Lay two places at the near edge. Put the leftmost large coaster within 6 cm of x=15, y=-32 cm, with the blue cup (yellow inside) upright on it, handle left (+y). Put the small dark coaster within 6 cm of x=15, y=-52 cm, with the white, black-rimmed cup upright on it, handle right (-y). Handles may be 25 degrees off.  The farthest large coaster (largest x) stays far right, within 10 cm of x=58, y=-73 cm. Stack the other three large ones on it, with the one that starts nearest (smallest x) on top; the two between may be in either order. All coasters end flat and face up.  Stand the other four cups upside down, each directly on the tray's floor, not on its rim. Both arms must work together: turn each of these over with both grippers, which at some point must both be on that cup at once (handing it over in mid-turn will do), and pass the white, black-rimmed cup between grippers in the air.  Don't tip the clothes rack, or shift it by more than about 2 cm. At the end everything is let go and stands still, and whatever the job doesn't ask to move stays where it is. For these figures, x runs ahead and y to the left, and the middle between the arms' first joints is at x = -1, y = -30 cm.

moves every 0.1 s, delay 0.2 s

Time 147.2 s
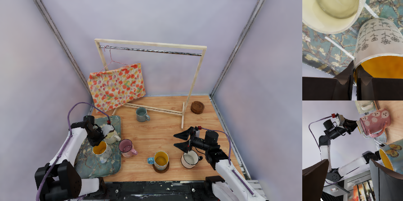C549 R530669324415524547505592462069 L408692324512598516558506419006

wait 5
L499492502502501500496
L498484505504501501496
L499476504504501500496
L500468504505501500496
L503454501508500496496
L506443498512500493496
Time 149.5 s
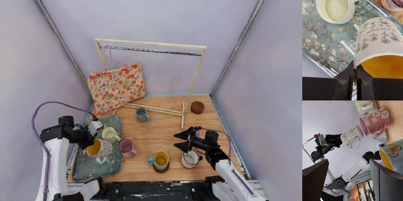C549 R530669324415524547505592462070 L414663316534586537564508423006

R490496506504499502500 L536458535528501472496
R481491514508498504500 L536461539528501471496
R473487520511497505500 L536464540527500470496
R468482526514498507500 L534463540527501471496
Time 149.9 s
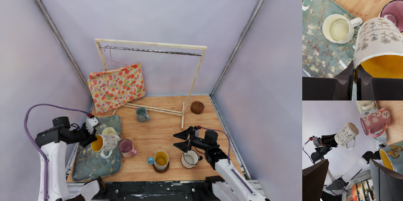C549 R529669325414522546505593465070 L420658321547572551566509426006

R466476531517499508500 L532460540527502473496
R469471530519500509500 L530457536526503476496
R469468531521501510500 L530454535526504477496
R469468530521501510500 L529453533527505478496
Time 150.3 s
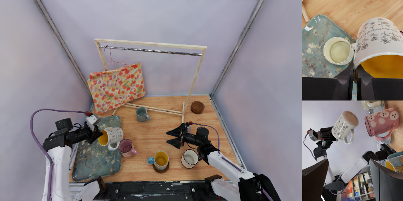C549 R518668330410515541504596472070 L426659329555555563572506431006

R470470527519500510500 L528453530526506479496
R469471527519500510500 L527451530527506480496
R468471527519500511500 L527448530528506480496
R469474524517500510500 L526447527528506482496
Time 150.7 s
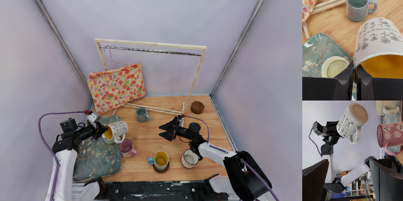C549 R508662336408504538499599487070 L430659336559540570575503434006

R468474523516499510500 L525444526529506482496
R469475520515500509500 L523441525530505484496
R470476519513500509500 L521441524530505485496
R479484513509501507500 L516446518526504489496
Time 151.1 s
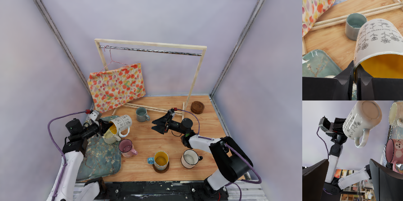C549 R497656344406489533490599505070 L436658345563520575577498436006

R482489509506502505500 L511448516524503491496
R484492507504503504500 L509449513523502492496
R482492507503503504500 L508452513522501493496
R483494507502503503500 L507457511520501493496
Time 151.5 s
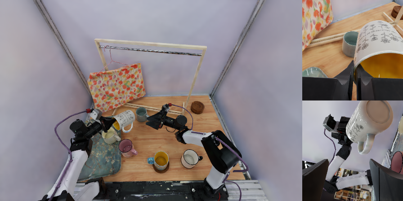C549 R489651347406481528485598513070 L440655350565505576576497435006

R486497508502503502500 L506458509519500494496
R489498508502504502500 L505457508519500495496
R489500508501504502500 L504457507519500495496
R489501507500504501500 L504458506518499496496
